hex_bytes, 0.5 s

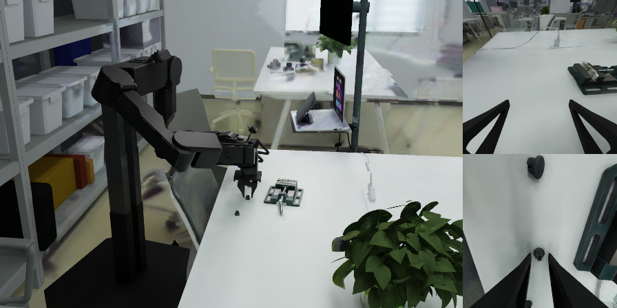R 64 792 1714, 3 99 14, 99 -1 -13, 28. L 140 731 1978, 89 35 -30, -32 0 -95, 99. Camera 813, 0 34 94, 100 0 0

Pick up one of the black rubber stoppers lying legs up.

8048047FA7E37F97FDFFF800800800800800800031
